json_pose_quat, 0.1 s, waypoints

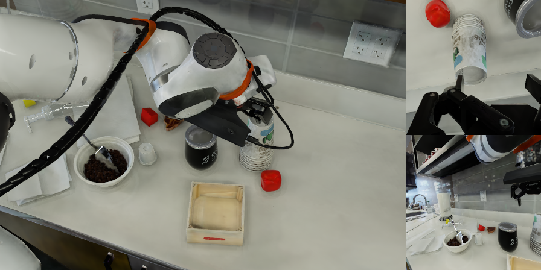R 573 -225 212, 47 1 -89, 3 100 2, 89. Camera -89 -502 999, 54 32 -78, 50 -86 0
{"arm": {"position": [0.573, -0.225, 0.212], "rotation": [0.239, 0.016, 0.971, 0.008], "gripper": 0.089}}

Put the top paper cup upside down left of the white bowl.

{"arm": {"position": [0.599, -0.245, 0.215], "rotation": [0.261, 0.006, 0.965, 0.002]}}
